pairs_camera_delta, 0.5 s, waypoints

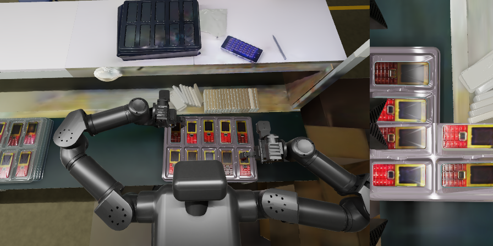R 336 176 982, 1 35 94, 100 0 -1, 108. L -75 22 1046, 2 35 94, 100 0 -1, 108. Camera 1144, -1 -35 -94

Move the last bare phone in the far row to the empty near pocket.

done
